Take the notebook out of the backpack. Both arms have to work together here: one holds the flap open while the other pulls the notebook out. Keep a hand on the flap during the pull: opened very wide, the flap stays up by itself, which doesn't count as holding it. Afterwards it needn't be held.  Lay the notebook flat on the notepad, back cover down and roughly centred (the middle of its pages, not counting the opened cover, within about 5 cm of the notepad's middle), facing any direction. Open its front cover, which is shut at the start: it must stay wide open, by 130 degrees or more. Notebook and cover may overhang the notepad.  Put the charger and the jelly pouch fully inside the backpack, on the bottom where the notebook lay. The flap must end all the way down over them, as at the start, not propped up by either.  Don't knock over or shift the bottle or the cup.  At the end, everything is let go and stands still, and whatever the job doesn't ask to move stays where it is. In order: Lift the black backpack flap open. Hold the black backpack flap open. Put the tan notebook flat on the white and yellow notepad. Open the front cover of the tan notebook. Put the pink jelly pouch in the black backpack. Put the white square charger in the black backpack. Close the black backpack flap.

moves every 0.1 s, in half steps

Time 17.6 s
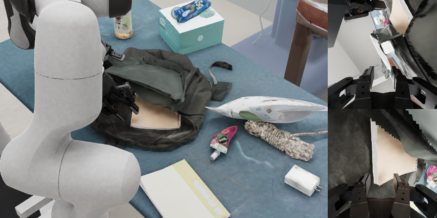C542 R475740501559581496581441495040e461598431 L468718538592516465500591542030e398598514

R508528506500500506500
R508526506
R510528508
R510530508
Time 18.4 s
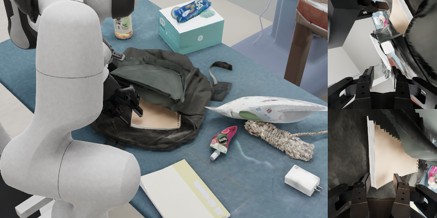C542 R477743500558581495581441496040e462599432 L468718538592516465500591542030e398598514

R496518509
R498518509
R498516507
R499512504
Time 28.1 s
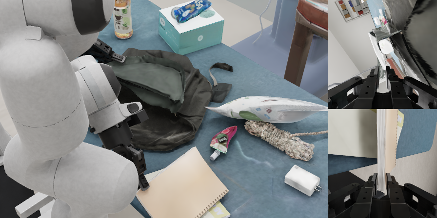C542 R487731426545570444550429450015e455585397 L468719539592516465500591541011e398598514

R493550531498498499490
R493548537
R492548535
R492548533
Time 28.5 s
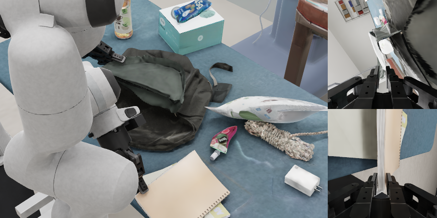C542 R486735427547569445548427450015e458586405 L468719539592516465500591541011e398598514

R493546531
R493544529
R495544528
R494544526
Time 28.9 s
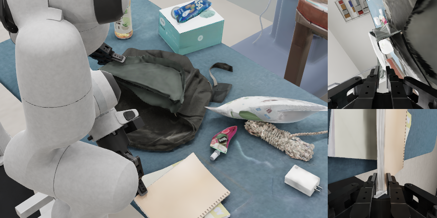C542 R486738428547569445548427451016e460587409 L468718539592516465500591541011e398598514

R496540526
R496536526500500506490
R498530523500500506490
R498528523500500506490
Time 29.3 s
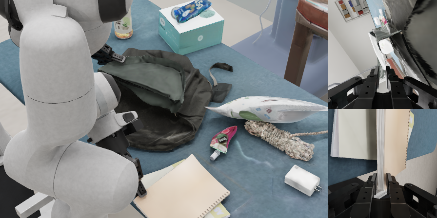C542 R485740428548568445548427451016e461589412 L468719539592516465500591541011e398598514

R500526523500500506490
R500524523500500506521
R500522523500500506521
R500518516497500505521
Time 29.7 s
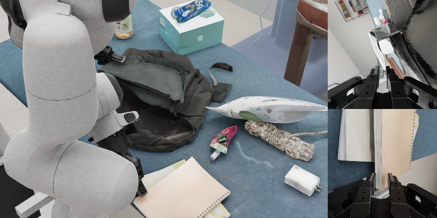C542 R485743431546570446549429449027e463590415 L468719539592516465500591541011e398598514

R500510508497500503515
hold
R503492495
R504486493
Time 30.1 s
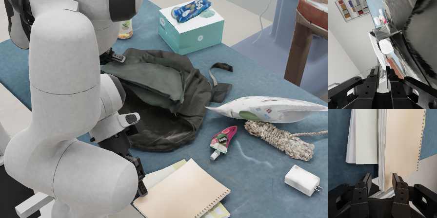C542 R484745432544571444550429450036e465591418 L468719539592516465500591541011e398598514

R505484495
R505484495
R505486497
R503486497
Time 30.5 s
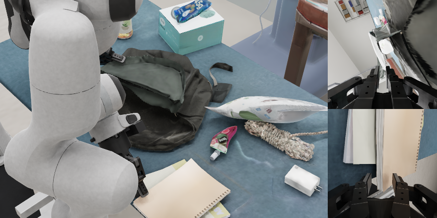C542 R485744431544570444549428450036e465591418 L468719539592516465500591541011e398598514

R502488500
R500490500
R497494497
R497496495
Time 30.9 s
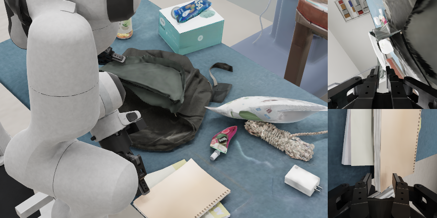C542 R486743432545570444549428450036e464591417 L468719539592516465500591541011e398598514

R495500495
R495500497
R496502499
R496502501
R496502501
R496502501
R496502501
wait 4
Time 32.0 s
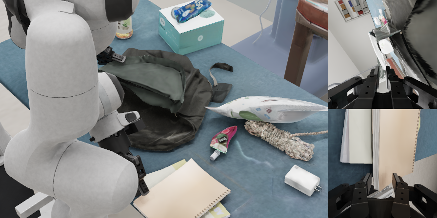C542 R485743431546570445549428451036e463590416 L468719539592516465500591541011e398598514

hold
hold
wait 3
R499498496503498497500
R497494488508496492500
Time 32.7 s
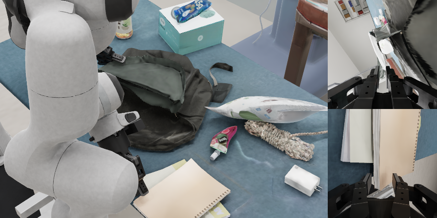C542 R485743431545570445549429451036e463590416 L468719539592516465500591541011e398598514

R504494483508496492500
R512492474506498492500
R522492472506498492500
R528492474507498494500
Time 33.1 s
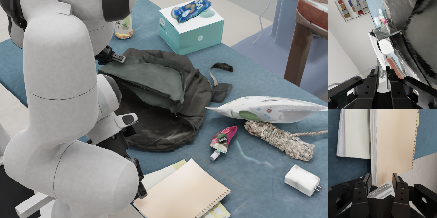C542 R484742428546570445549428450036e462589414 L468719539592516465500591541011e398598514

R528494480507498494500
R526496487507498494500
R526490487505498495500
R528484487505496495500
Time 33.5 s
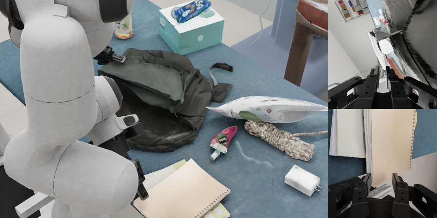C542 R485742427547570446548428450036e462588412 L468719538592516465500591541011e398598514

R529478484505496495500
R532474481503496497500
R537456482503502503500
R541442481502506508500
